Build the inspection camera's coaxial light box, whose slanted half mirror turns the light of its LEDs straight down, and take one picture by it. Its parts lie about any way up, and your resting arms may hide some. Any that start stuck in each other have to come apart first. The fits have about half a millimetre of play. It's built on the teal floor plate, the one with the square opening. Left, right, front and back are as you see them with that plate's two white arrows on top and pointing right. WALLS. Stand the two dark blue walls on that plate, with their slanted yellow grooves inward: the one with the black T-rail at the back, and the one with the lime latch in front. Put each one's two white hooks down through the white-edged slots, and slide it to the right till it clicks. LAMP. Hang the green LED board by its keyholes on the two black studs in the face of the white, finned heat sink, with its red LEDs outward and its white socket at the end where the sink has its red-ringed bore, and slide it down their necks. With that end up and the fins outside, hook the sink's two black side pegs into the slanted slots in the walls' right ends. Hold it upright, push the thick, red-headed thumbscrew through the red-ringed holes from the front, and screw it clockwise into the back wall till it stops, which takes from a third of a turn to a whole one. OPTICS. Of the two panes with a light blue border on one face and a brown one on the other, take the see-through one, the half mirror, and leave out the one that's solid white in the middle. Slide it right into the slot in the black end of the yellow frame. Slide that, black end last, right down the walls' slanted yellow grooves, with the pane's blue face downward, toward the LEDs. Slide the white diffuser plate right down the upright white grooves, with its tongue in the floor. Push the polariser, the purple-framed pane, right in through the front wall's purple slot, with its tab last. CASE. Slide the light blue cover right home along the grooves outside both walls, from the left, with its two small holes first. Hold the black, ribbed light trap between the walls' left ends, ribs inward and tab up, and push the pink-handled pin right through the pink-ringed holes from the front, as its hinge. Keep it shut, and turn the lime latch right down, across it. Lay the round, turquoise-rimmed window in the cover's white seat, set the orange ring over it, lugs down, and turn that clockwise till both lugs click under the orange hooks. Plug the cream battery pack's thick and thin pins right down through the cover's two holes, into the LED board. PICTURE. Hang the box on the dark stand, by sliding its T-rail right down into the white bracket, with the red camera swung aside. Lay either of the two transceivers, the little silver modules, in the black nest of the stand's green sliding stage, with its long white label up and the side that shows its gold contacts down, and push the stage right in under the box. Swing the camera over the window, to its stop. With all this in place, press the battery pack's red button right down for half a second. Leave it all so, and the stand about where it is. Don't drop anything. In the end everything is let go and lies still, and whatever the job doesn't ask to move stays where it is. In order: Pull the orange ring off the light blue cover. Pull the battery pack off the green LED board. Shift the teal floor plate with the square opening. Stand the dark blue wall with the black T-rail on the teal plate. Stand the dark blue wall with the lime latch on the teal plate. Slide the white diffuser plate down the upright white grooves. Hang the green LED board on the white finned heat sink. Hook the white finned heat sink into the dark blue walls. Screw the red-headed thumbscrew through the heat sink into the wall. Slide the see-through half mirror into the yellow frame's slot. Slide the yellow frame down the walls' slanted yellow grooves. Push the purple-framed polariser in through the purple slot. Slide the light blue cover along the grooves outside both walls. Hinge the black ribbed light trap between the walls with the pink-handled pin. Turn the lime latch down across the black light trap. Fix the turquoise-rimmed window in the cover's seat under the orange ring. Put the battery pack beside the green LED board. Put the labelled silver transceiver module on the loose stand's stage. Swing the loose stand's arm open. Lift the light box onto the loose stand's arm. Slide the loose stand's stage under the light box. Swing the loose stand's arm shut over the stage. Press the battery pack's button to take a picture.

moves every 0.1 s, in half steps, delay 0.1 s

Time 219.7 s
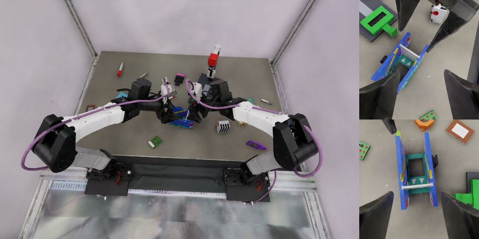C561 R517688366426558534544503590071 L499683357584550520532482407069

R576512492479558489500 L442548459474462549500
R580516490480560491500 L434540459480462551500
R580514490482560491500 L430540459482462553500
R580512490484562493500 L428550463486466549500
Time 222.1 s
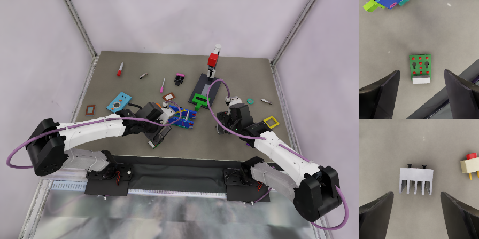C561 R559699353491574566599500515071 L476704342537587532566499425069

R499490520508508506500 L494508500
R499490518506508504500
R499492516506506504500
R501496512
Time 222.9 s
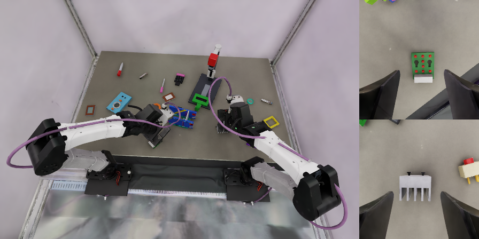C561 R559698355491571570599501511071 L476705342536587533567501426069

hold
R498518500 L502520500498498502500
R496532502500500498500 L504534500
R496544504 L504544502
R496544502500502498500 L504542504
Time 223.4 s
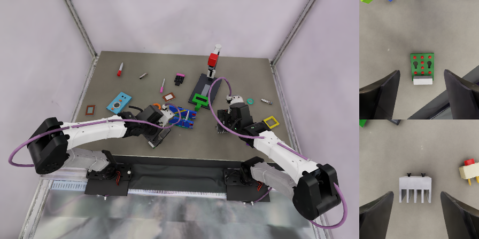C561 R559701356492571570599501510071 L475709342534588532567500426069

R494530504 L508526508
R494520506 L510518510504498496500
R492514506506498502500 L508514510
R492516504 L504518506
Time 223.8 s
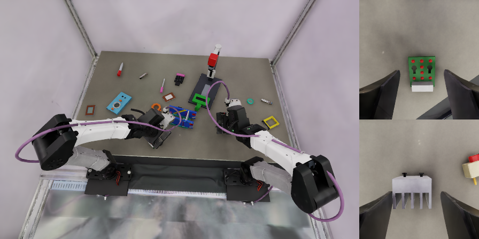C561 R560706356494572569600500508071 L476713342535588532568500426069

R494520498 L502518504
R494520498 L502518504
R494518498 L502516506
R494514498 L504510506
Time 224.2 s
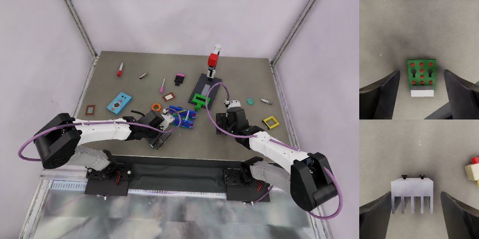C561 R559708357494571570600501508071 L476716342535588533568500426069

R496510496 L502506504
R496506496 L502502504
R496504496
R496506494
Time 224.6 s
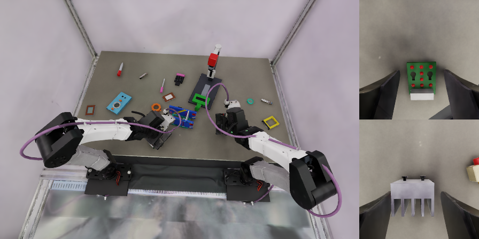C561 R559709357494571570600501508071 L477716342536587533568500426069

R496506494
R496506494
R498504496
hold
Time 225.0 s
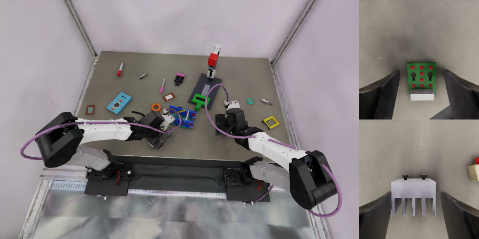C561 R559710356493571570600501509071 L477717342535587533568500427069

hold
hold
hold
R500500500500500498464 L498502500500500500461
R500500500500500498464 L498502500500500500461
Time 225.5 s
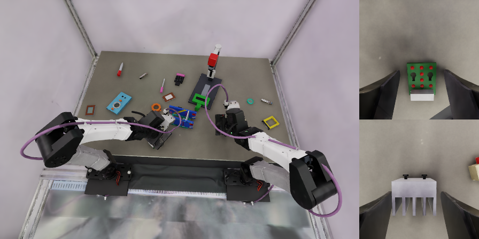C561 R559710356493571570600501509063 L477717342536587533568500427059

R500500500500500498473 L496502500500500502472
R500500500500500500487 L496502500500500502488
R500500500500500500487 L496502500500500502488
R500500500500500500487 L496502500500500502488
L496502500
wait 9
R500488500 L498482500
R498476500 L498462500
R492462502500496500490 L500440500496498500490
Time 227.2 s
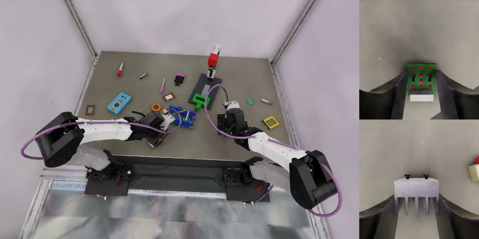C561 R559710356493571570600500509050 L476717342534588533568501427043

R486446505500494500490 L506418500494496496490
R473432513504488500490 L522414501483488489490
R461424518508482500490 L530422497473482483490
R453422516508476500490 L530446491461474482490
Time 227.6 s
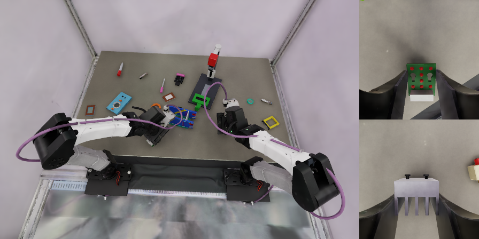C561 R555703357490571569599499515050 L477707344532590531572498431043

R449424514508474500490 L527466485453470482490
R445420513508470500490 L523476481447468482490
R438420511508468500490 L523472483447468480490
R434422505508464500490 L523464487449466476490
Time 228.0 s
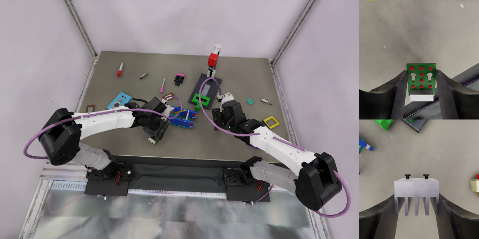C561 R549695358482569570596498526050 L477707343529594518581486443043

R432422503506464500490 L524458489451466476490
R432424499506462500490 L524456491451466476490
R432424497508462500490 L526454491451466476490
R430436497508462500490 L526454495451466478490
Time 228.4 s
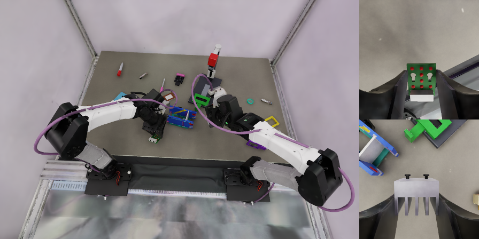C561 R539686359472567568591496542050 L478705344532595505588472462043

R430448497510462502490 L528452495451466478490
R430462503510462502490 L528450499451464478490
R428470505512462503490 L530448499451464478490
R424468512514462505490 L530446503451462478490
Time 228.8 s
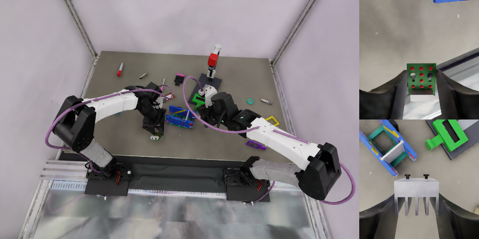C561 R531685357463568563582492557050 L479703345536593492592464484043

R417464518518462509490 L532444504449462478490
R417460520521464513490 L534442508449462478490
R417458520521464515490 L535442510449462478490
R421456518521466515490 L537440512449462478490
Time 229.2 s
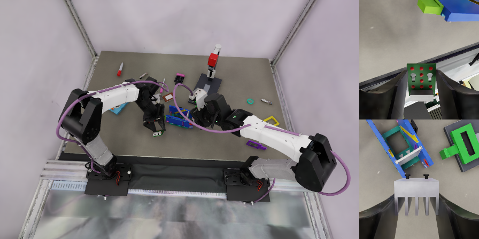C561 R523687357455567558572489569050 L481700348541589481591460508043

R423458516521466515490 L537438514449462478490
R429458513519470515490 L539438516449460480490
R431458513519472515490 L539436520449460480490
R438456511519474515490 L541436524449460480490
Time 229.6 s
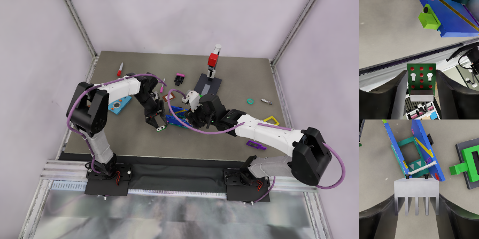C561 R516688357447565555563487577050 L484698351548583472587461531043

R442458511517476515490 L541434528447460480490
R453456512515482513490 L542434532447458478490
R463458512513488513490 L540434532445458479490
R470458509511490514490 L540432536445458479490
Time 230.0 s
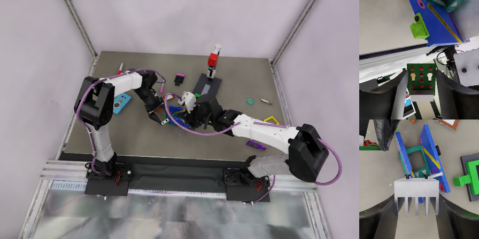C561 R512688357443563553557485581050 L488695357555576466578467553043

R473456511509492514490 L540430540445458479490
R474456509509494514490 L540432540449460480490
R476458509509494514490 L536434534453464480490
R478460511509496512490 L529438523463472482490
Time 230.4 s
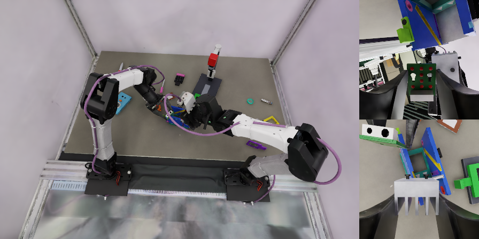C561 R511687358441561552556485581050 L492693362563568462567477570043

R482466509506496510490 L531442515469478481490
R488476505504498506490 L532446508475482483490
R496488500 L534448508479484483490
L534452508481486483490
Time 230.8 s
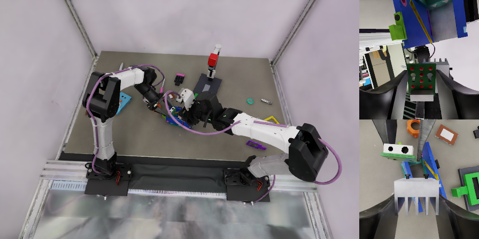C561 R508682359437557553556485582050 L494691364567563461561484578043

R504502498 L534454506485488483490
R504502498 L538456504489492482490
R504502498 L540458500489494482490
R504502498 L536458498491494482490
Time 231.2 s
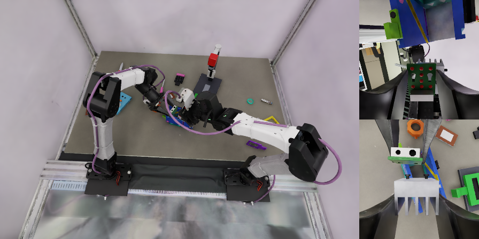C561 R508682359437557553556485582050 L497691364568562461559486579043

R504504498 L530458501491494482490
R504506498 L522458501491494482490
R504506498 L518458499491496482490
R502506498 L518458497491496482490
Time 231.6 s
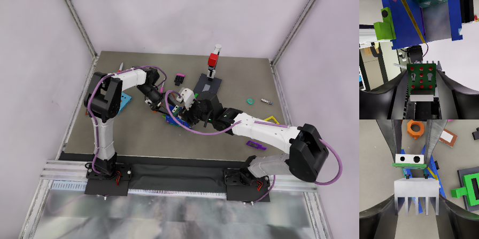C561 R508682359437556553556485582050 L498691364568562461558486580043

R502506498 L518458497491496482490
R502506498 L516462497493498484490
R502506498 L514466497495498486490
R502504500 L510472500498500490490
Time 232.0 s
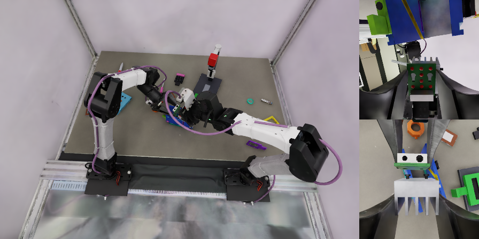C561 R508682359437557553555485582050 L500689364571558460557486581043

R502504500 L506478500500500492490
L502484502
L500488500
L498492500
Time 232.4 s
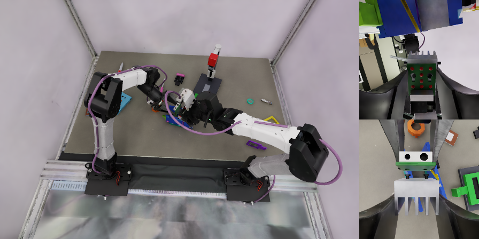C561 R508682359437557553555485582050 L501687364573555460556485582043

L498494500
L498496500
L498498498
hold
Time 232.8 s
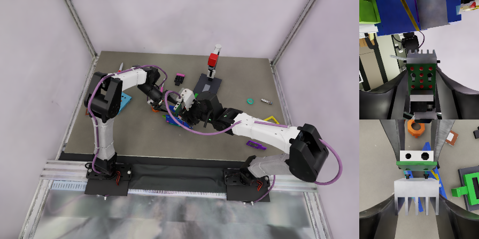C561 R508682359437557553555485582050 L501686364573555460556485582043

hold
hold
hold
hold
hold
